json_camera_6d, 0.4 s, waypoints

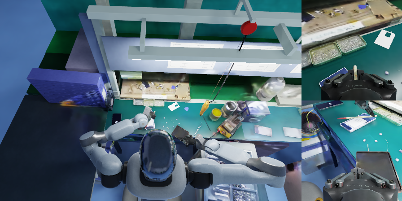R 212 292 1377, -63 -3 77, 56 -70 44, 2. L 26 101 1489, 32 -12 94, 88 41 -24, 9. Camera 1368, 1 -52 -86
{"right": {"position": [0.212, 0.292, 1.377], "rotation": [-0.531, -0.713, -0.459, 0.562, -0.701, 0.438], "gripper": 0.002}, "left": {"position": [0.026, 0.101, 1.489], "rotation": [0.355, -0.906, -0.231, 0.880, 0.407, -0.245], "gripper": 0.009}}

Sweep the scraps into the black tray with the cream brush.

{"right": {"position": [0.208, 0.334, 1.352], "rotation": [-0.580, -0.632, -0.515, 0.425, -0.773, 0.471], "gripper": 0.000}, "left": {"position": [0.078, 0.096, 1.495], "rotation": [0.259, -0.943, -0.209, 0.938, 0.298, -0.179], "gripper": 0.005}}
